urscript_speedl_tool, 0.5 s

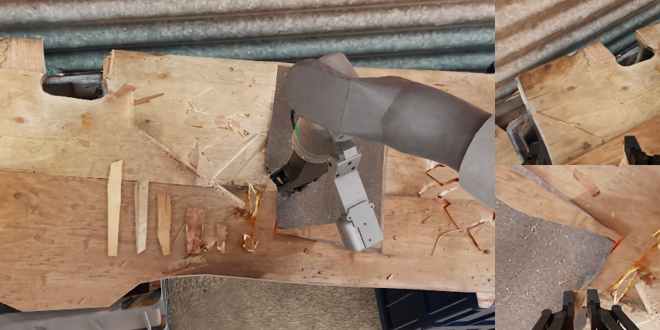R 145 800 306, -2 100 -2, -88 -3 -48, 12. L -424 648 302, 33 57 76, 92 -1 -39, 72. Camera 845, 9 92 39, 100 -10 0

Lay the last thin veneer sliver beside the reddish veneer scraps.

speedl(in_tool([0.040, 0.122, 0.005, 0.02, 0.00, 0.19]), a=5) # right
rq_move(222) # right
speedl(in_tool([0.000, 0.000, 0.000, 0.00, 0.00, 0.00]), a=5) # left
rq_move(0) # left
